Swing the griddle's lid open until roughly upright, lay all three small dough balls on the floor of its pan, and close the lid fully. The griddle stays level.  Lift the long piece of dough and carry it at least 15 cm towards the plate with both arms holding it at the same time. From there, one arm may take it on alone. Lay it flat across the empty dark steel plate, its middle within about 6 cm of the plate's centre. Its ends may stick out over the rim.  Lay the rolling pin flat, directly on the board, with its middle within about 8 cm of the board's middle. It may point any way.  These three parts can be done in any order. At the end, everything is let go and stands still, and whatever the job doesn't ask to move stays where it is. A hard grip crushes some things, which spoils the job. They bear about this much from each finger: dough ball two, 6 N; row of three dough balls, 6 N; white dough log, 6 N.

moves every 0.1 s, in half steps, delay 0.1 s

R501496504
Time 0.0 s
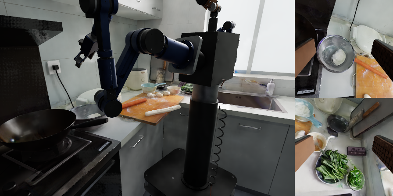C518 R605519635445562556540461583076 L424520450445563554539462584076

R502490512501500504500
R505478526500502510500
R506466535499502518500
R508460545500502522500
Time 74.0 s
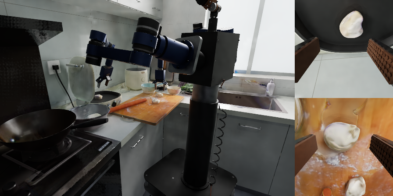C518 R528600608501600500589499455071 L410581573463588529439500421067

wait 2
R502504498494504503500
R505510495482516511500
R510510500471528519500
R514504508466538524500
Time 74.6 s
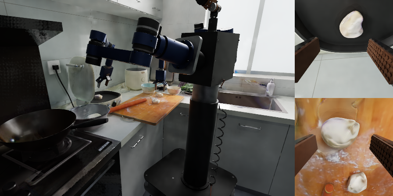C518 R529602606492599488584500446071 L410581573463588529439500421067

R513494516466544526500
R510486525474538523500
R508488521484524513500
R506496511493510505500
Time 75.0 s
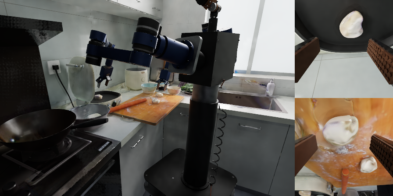C518 R530600609471592473567499426071 L410581573463588529439500421067

hold
hold
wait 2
R500500500502498500500
R500500498504490499500
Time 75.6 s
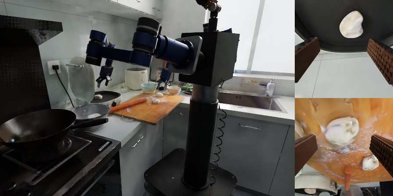C518 R530600609470591473567499425071 L410581573463588529439500421067

R499502496508480501500
R499504496513472502500
R499504494514464501500
R497506492516458501500
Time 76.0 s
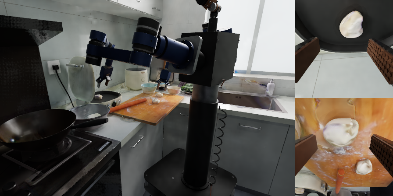C518 R530601608475593475581506441071 L410581573463588529439500421067

R497506492516452501500
R497504494518446501500
R497502494520442500500
R497502494520440500500
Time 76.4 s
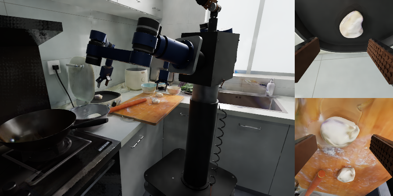C518 R530602607484597480597512480071 L410581573463588529439500421067

R495500497518440501500
R495498497518440499500
R494498499518440497500
R494496499518442497500
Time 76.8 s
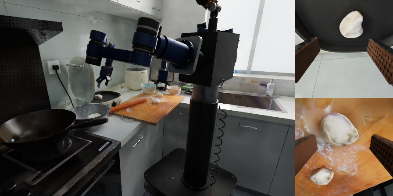C518 R530602607492599488596511528071 L410581573463588529439500421067

R494494499516446497500
R494494499513450496500
R494494499511456496500
R494494501509460496500
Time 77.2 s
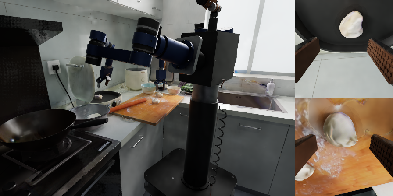C518 R529601607498600497578504562071 L410581573463588529439500421067

R496494501508468497500
R496496501506478497500
R498498500504488497500
hold
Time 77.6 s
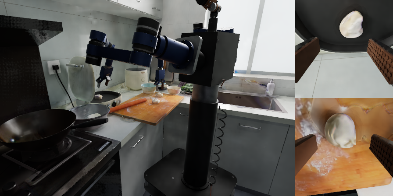C518 R528600607501600501566499575071 L410581573463588529439500421067

hold
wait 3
L521506506500510500500
L581522520496532501500
L658544531494558501500
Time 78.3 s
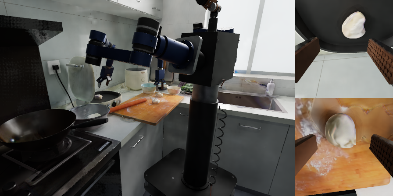C518 R528600607501600501566499575071 L417583575466588532431499428067

L727558529494580501500
L774560508494592499500
L797554478498596498500
L793542448501594496500
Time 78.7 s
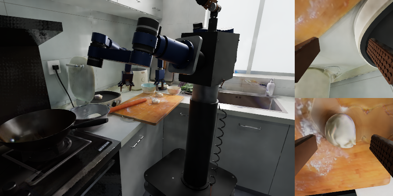C518 R528600607501600501566499575071 L472595577491590544401497486067

L753524428503582495500
L700512428503564495500
L621506448501538496500
L547502479502514498500
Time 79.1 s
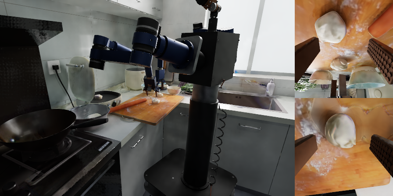C518 R528600607501600501566499575071 L516598563516589544406500535067

L508500497
hold
hold
hold
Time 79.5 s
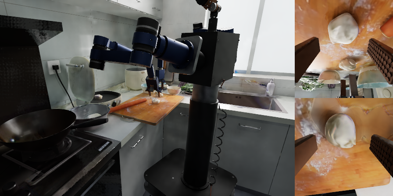C518 R528600607501600501566499575071 L517598563516588544407499536067

R500510500 L503512504500502500505
R500522500500502500500 L506522509500502500505
R500526500500504500500 L508526509
R500526500 L508526509500502500500
R502524500500502500500 L508524509
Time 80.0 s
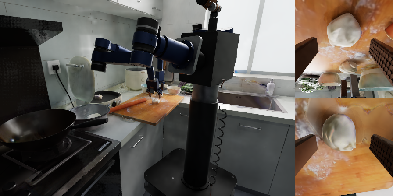C518 R528604608501600501567498575071 L518603565517588544407500537071

R502524498 L506524509498504500500
R500524500500504500500 L508526509
R502526500 L508526509
R502526500500504500500 L508526509500502498500
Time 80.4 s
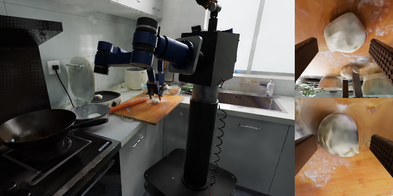C518 R528609608501600501568498573071 L519608567517589543408500538071

R500524498 L508524509
R500512498500502500469 L505514503500500500484
R502504500500500500469 L502504500500502500484
R500502500500500500478 L500500500500502500488
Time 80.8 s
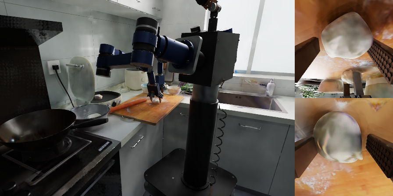C518 R528612608501600502569498572044 L520611568518588543408500540055

hold
hold
hold
hold
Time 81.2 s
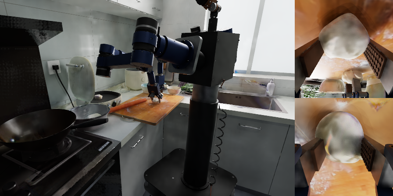C518 R528612608501600502569498572040 L520611568519588543408500540054

hold
R500500500500500500494 L500500500500500500494
R500500500500500500494 L500500500500500500494
R500498500500500500495 L500500500500500500495
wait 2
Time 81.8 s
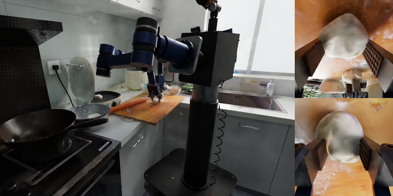C518 R528612608501600502569498572035 L520611568519588543408500540051

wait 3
R500482500 L498474500
R500466500 L500446500
R498470502 L498450502
R498482502 L498466502
R500486500 L498472500
